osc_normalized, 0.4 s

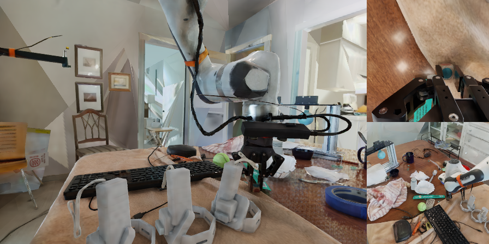R 643 -162 27, 0 0 -100, -66 75 0, 20. Camera 173 -392 228, 66 75 -7, 75 -66 3

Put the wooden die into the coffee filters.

[0.185, 0.022, 0.298, 0.040, -0.105, -0.173, 0.99]
